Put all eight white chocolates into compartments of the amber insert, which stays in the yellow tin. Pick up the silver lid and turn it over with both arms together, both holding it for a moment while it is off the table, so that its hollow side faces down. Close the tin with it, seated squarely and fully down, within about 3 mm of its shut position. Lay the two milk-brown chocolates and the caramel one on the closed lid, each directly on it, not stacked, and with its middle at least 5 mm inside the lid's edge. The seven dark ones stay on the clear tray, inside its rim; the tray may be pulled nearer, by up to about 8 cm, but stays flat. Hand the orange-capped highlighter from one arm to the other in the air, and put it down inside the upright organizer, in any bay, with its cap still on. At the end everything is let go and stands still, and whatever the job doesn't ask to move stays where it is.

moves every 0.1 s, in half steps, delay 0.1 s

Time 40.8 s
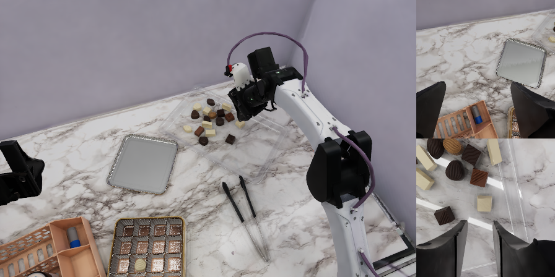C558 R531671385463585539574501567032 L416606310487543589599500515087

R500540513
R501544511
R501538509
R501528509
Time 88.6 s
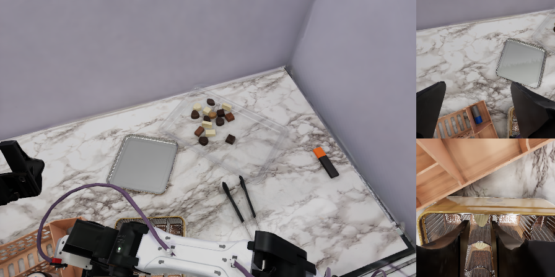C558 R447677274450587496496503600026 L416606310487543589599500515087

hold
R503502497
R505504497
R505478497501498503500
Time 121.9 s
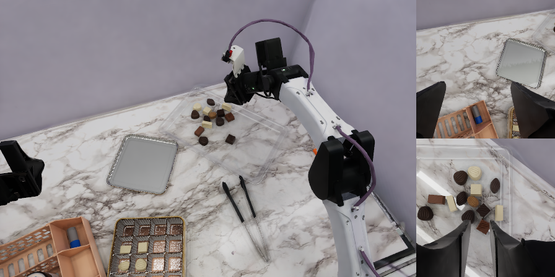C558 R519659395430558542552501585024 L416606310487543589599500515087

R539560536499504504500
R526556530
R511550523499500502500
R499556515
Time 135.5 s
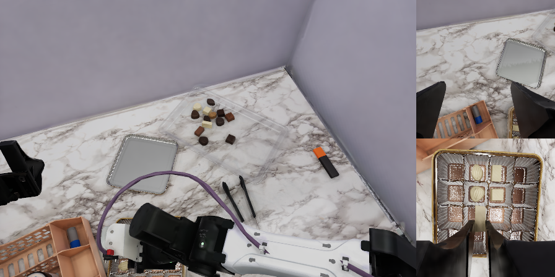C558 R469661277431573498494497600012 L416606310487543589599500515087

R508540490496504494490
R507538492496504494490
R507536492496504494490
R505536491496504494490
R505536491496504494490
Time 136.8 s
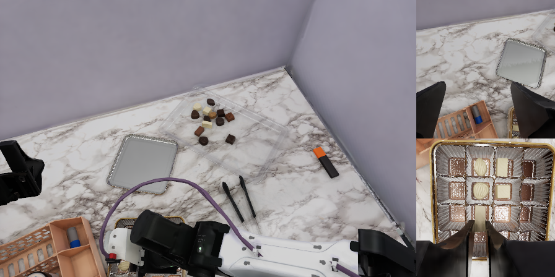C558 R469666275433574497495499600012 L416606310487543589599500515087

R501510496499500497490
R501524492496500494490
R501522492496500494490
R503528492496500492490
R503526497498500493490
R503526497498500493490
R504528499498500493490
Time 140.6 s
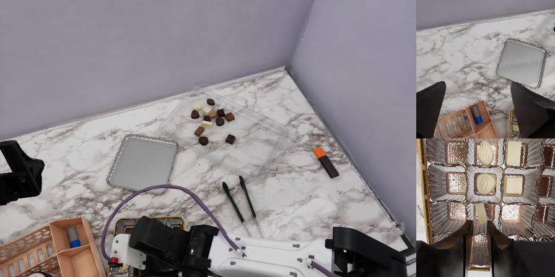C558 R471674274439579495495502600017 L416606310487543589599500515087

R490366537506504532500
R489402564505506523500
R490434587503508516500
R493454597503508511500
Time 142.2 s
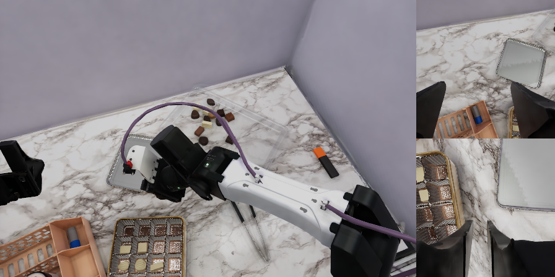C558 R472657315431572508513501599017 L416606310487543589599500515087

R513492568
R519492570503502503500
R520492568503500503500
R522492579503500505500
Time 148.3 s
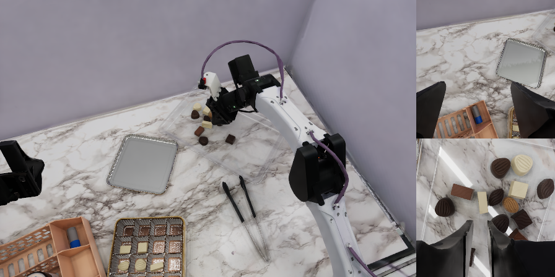C558 R507674383433571521534503594017 L416606310487543589599500515087

R486522504500500500512
R481530506500500500510
R484526503
R483516507
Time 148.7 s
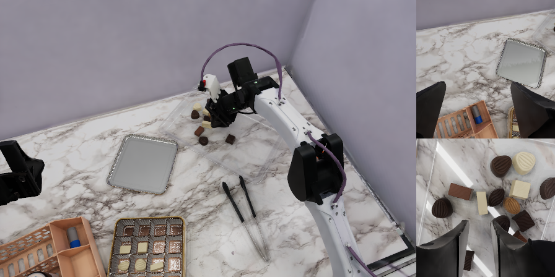C558 R507679383434572520534505594028 L416606310487543589599500515087

R481496513508502503500
R478488516509502505500
R476494515509502505500
R475498511508502503500
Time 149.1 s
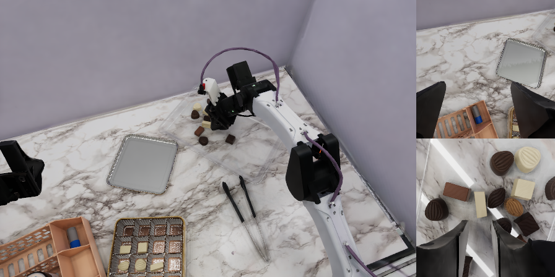C558 R507681383434572520534505594029 L416606310487543589599500515087

R477502507506502502500
R478506503
R478504501
R483504501
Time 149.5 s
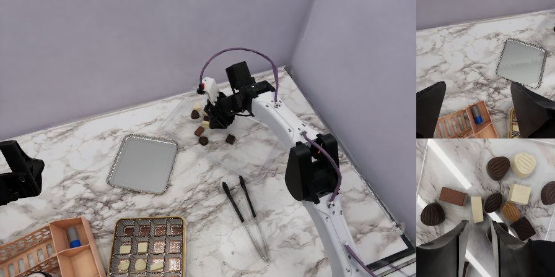C558 R505682385433571522533502594029 L416606310487543589599500515087

R484506497
R486504497
R486502497
R486500497
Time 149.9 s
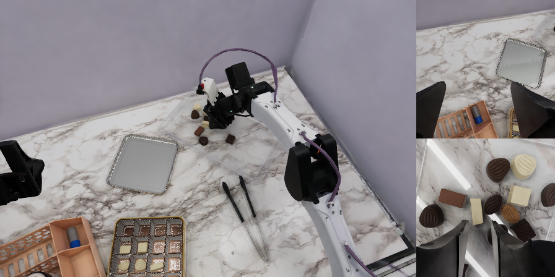C558 R505682385433570522533502594029 L416606310487543589599500515087

R486502497
R492502497
hold
R504502501
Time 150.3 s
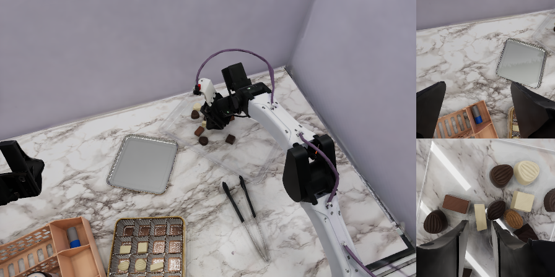C558 R503682384433570523534502594029 L416606310487543589599500515087

R506504502
R504502499
R504502499
R504502499
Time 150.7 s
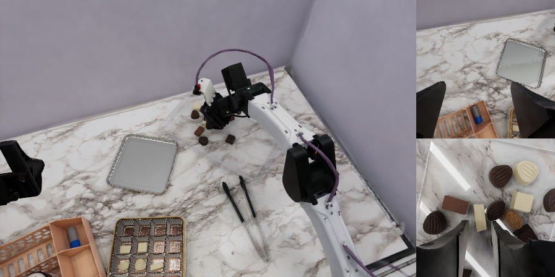C558 R503682385433570523534502594029 L416606310487543589599500515087

hold
R501496503
hold
hold
hold
R498496499
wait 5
R500496500500500500477
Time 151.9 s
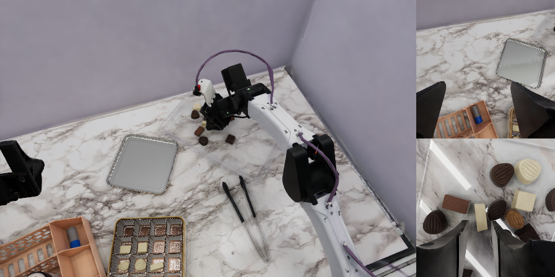C558 R503683384433571523534502594029 L416606310487543589599500515087

R500496500500500500476
R500496500500500500483
R500496500500500500493
R500496500500500500493
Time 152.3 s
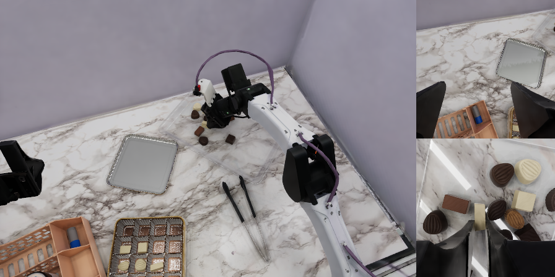C558 R503683384433571523534502594013 L416606310487543589599500515087

R500496500500500500493
hold
hold
hold
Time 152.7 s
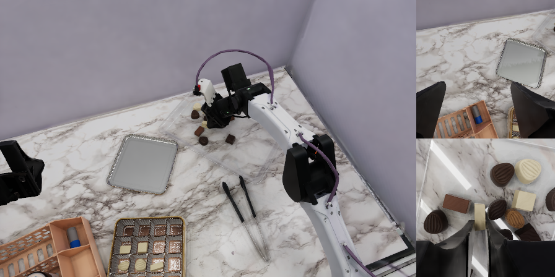C558 R503682384433571522534503594013 L416606310487543589599500515087

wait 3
R502474501503500503490
R504446499505500504490
R503418491509498505490
R499388483511498506490
R485380461511498506490
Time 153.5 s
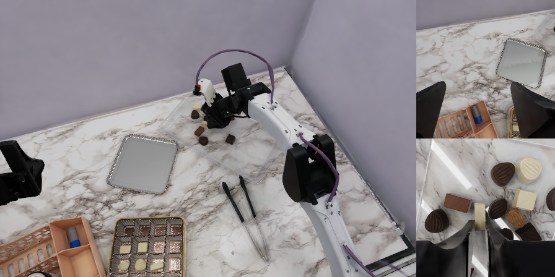C558 R503682384433571522534503594012 L416606310487543589599500515087

R472380440509496503490
R467402430508496501490
R451426420506496500490
R448448415505498497490
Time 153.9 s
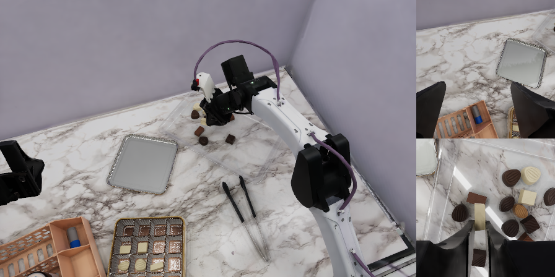C558 R501669377433571522532501595012 L416606310487543589599500515087

R455456415503500497490
R470456444506502500490
R473446447508502501490
R475444443510502501490
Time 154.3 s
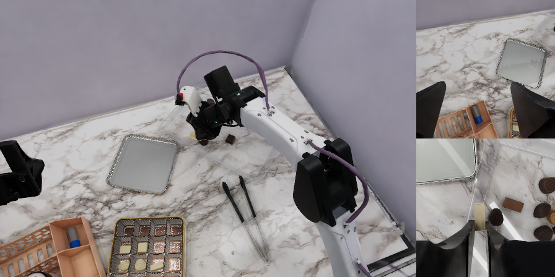C558 R494668363435574518529503596012 L416606310487543589599500515087

R472446425508502501490
R474448439508502501490
R469446435508500503490
R471450435508500501490
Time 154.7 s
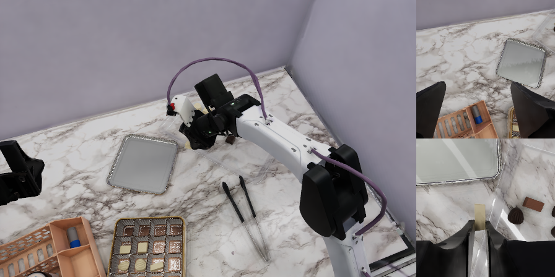C558 R491666354437576517528502596012 L416606310487543589599500515087

R476458420504500499490
R482460435
R477460431506498502490
R479462432508498501490
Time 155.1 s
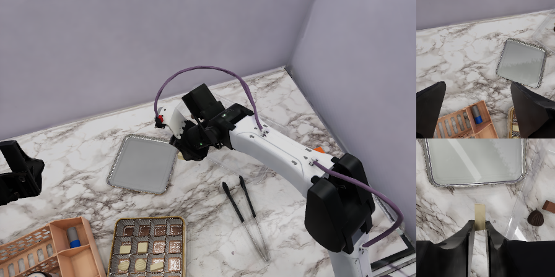C558 R486663342438577515525502597012 L416606310487543589599500515087

R478466421506498500490
R482468435506498500490
R476466433508496503490
R479468432508496503490
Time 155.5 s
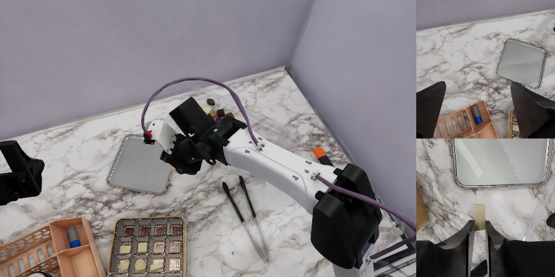C558 R482662331440579512521501598012 L416606310487543589599500515087

R479474417506494502490
R482472433505496504490
R479472432505494504490
R480474432507494504490
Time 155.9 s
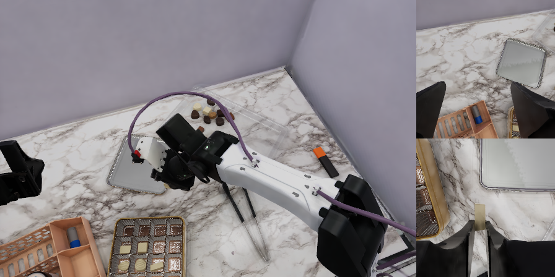C558 R478661320441580509516500599012 L416606310487543589599500515087

R478480421505492504490
R482480433505492504490
R479478430504490506490
R481480430506490506490
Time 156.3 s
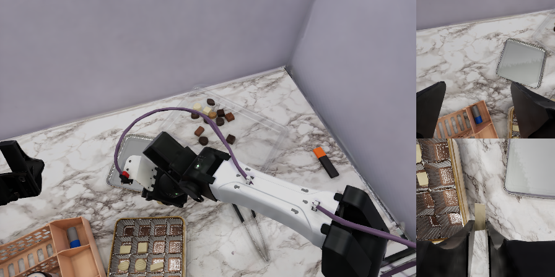C558 R474662309442581505509500600012 L416606310487543589599500515087

R481482418506490506490
R485480432506492506490
R484480434506492506490
R491482446504494506490
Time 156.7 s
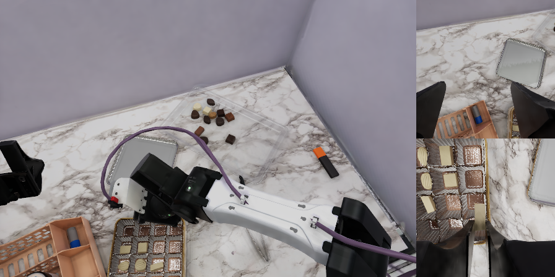C558 R471662297443582501502500600012 L416606310487543589599500515087

R494486448504494506490
R496486450504494506490
R497484457504496506490
R499488472504498506490
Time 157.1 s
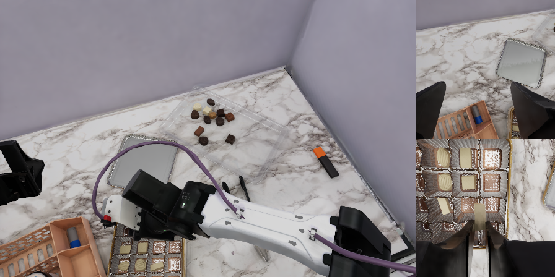C558 R470664290444583498497500600012 L416606310487543589599500515087

R501492485503500505490
R503496491
R503500491501502503490
R504504489
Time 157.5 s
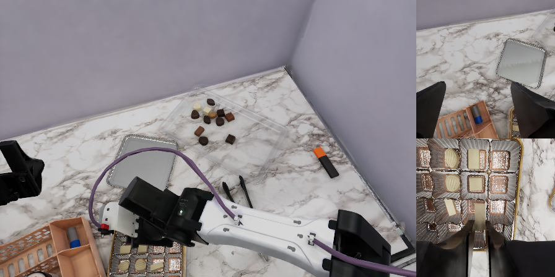C558 R469664288444583498496500600012 L416606310487543589599500515087

R502508488502502501490
R502512488501500498490
R503510491
R504510493
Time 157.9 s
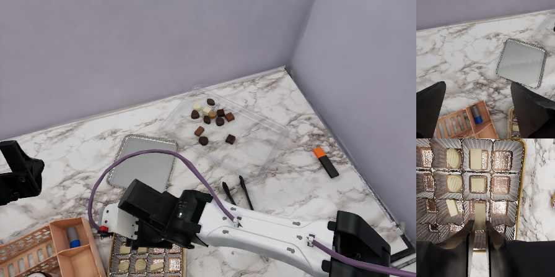C558 R469665287444583498495500600012 L416606310487543589599500515087

R504510493
R504510493
R504510493
R504510493
R504510495
R503508497
hold
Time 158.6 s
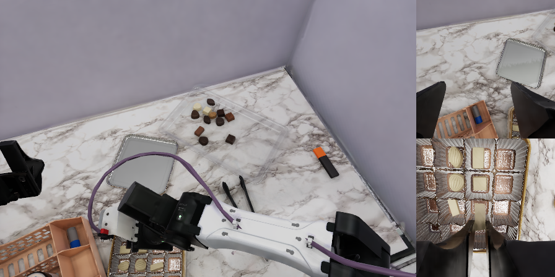C558 R470666286445584497495500600012 L416606310487543589599500515087

hold
R497496501
R499496502
hold
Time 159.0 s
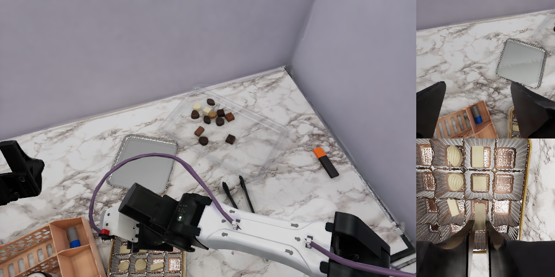C558 R470666286445584498496500600012 L416606310487543589599500515087

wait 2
R502508494499502497490
R503520491497504495490
R503528491496504492490
R504532493496502492490
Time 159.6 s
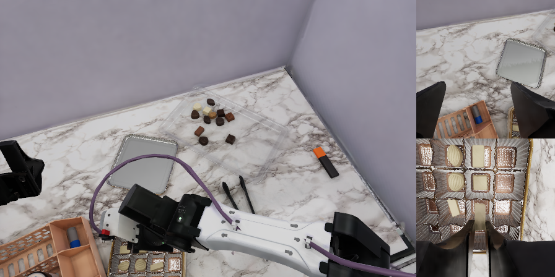C558 R470667285446584498496500600012 L416606310487543589599500515087

R503534499496502492490
R502540501497502491490
R502538501497502491490
R504538501497500491490
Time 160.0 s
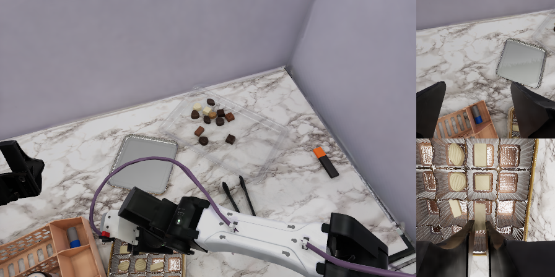C558 R470668285446584498497501600012 L416606310487543589599500515087

R502534501498500493490
R501534503498500493490
R501538503499500491490
R504536501499500491490
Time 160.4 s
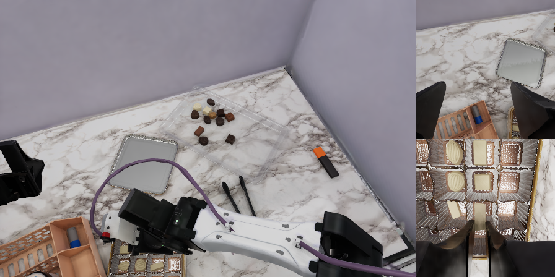C558 R470671285448585497497501600012 L416606310487543589599500515087

R504530501498500493490
R504522501
R502520501
R502520501
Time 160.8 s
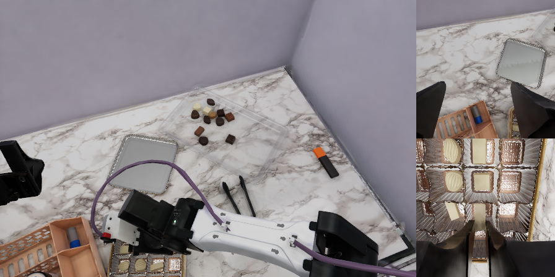C558 R470673285449586497498502600012 L416606310487543589599500515087

R502520501
R504518501
R502514501
R502506501
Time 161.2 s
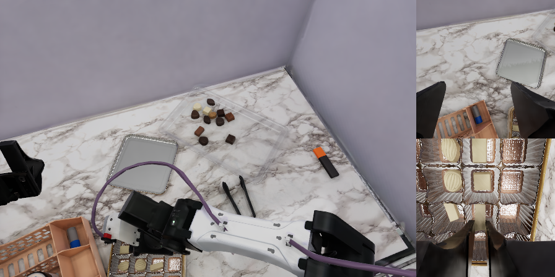C558 R470675285451587497498502600012 L416606310487543589599500515087

hold
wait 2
R502498501500500500514
R502498501500500500505
hold
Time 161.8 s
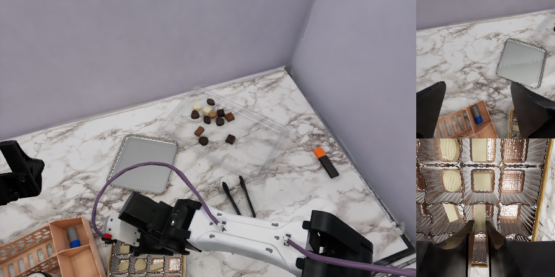C558 R470676285451587497498502600017 L416606310487543589599500515087

R500498500500500500495
hold
hold
hold
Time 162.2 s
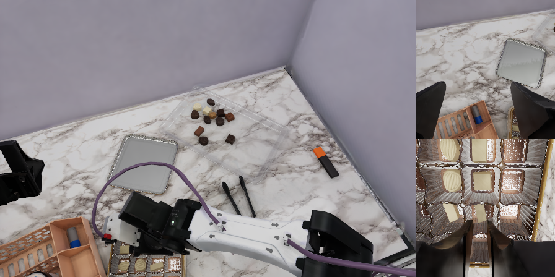C558 R470676285451587497498502600017 L416606310487543589599500515087

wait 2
R500472500501500504500
R502444501503500511500
R502414501505500516500
R503386499507500523500
R498372518508504528500
R496376539508508528500
